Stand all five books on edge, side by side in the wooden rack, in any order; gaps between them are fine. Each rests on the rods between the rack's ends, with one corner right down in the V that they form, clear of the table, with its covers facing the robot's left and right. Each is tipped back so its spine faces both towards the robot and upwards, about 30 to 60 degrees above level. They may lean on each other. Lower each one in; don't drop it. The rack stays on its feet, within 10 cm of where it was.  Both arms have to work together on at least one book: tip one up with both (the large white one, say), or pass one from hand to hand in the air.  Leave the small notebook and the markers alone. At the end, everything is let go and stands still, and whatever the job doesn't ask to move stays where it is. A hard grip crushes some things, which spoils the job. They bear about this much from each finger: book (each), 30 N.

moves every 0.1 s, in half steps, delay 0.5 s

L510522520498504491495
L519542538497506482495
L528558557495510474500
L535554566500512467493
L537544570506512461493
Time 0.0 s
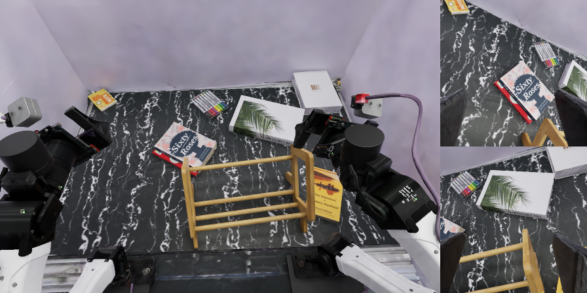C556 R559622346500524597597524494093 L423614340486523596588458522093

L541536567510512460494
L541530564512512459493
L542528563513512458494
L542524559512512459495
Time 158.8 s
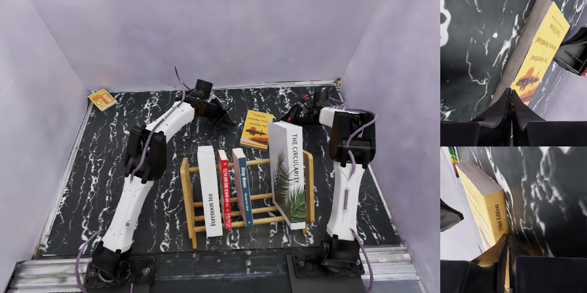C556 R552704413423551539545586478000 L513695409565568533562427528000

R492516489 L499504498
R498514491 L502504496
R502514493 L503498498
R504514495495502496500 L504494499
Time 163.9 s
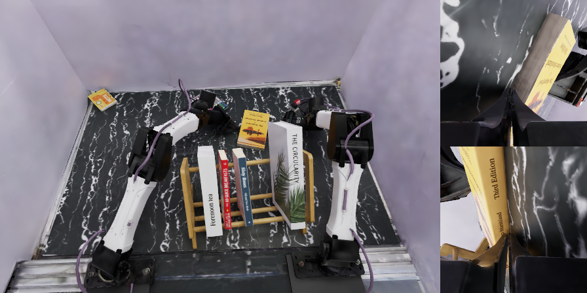C556 R546704404414543528541590486000 L517704411566564539555423531000

R484472502498504494500 L502516486492502503500
R482464503499504496500 L502516486492502503500
R479454506503502500514 L500516487492502503500
R476444505505502506507 L500516487492502503500
R469436506508500514514 L502516486492502503500
R465434506511500522507 L502516483495502504500
R460428510516498528520 L502516483494502502500
R454424512520496533516 L506516481492504503500
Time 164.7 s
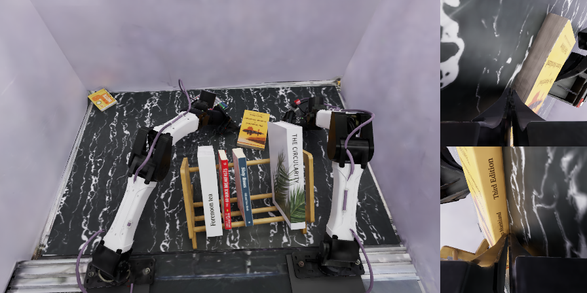C556 R546704404416546528543589484000 L517704411566564540555423531000

R450416513520494533514 L506516478492506503500
R447414512521494532506 L511516474492506503500
R447408512522492526500 L511518472492508503500
R448404511520492523500 L513516470492508503500
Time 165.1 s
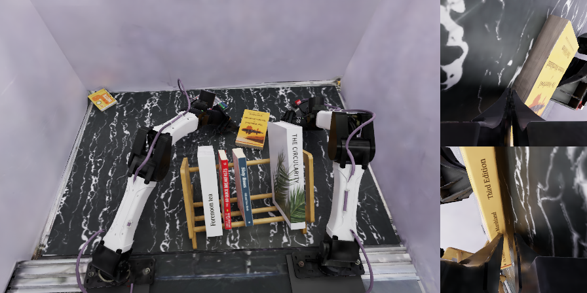C556 R546703403415543531539590481014 L516704412566564541555423532000

R452396509516490518508 L513516470491508502500
R455386506518488514508 L514516469491508502500
R455384504518488511517 L514518469491508502500
R455384504518488511513 L514516469491508502500
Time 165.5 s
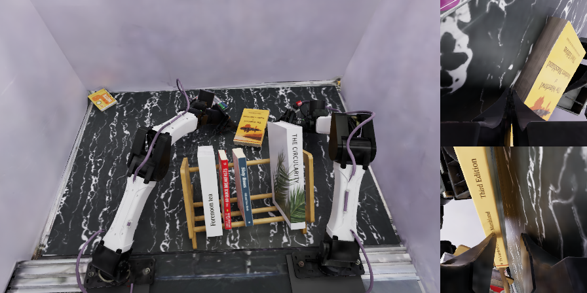C556 R544701404412532534528594484026 L515704413565563542555423532000

R455388504519488506513 L514516469491508502500
R456398505516488501505 L514516469491508502500
R460424507513488488500 L514516469491508502500
R460444513513490478500 L514516469491508502500
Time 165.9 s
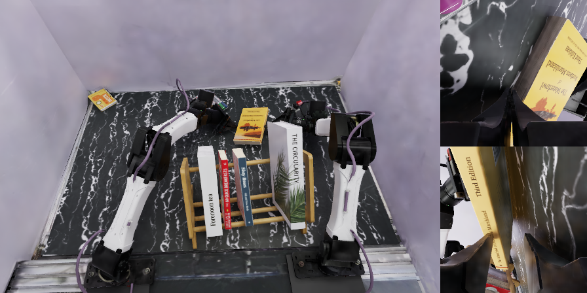C556 R544698405411530535525595482036 L515704413565563543555423532000

R458458514514490472500 L513518470491508502500
R457472510512490469500 L513516470491508502500
R454486509509492466500 L513516470491508502500
R452496509508492464500 L513516470491508502500
